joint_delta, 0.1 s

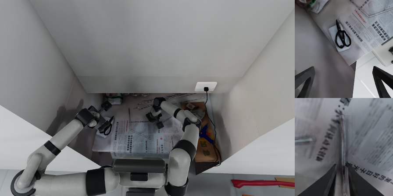R joints -53 19 -69 -71 -81 -64 -36, 418 -52 18, 0 -1 -100, -49 87 -1, 18. L joints -103 93 -81 -138 74 71 -13, 277 253 344, 31 0 -95, -63 -75 -21, 89. Camera -90 -43 1241, 50 3 -87, 3 -100 -2

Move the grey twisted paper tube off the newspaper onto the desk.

R505502500498498505503501
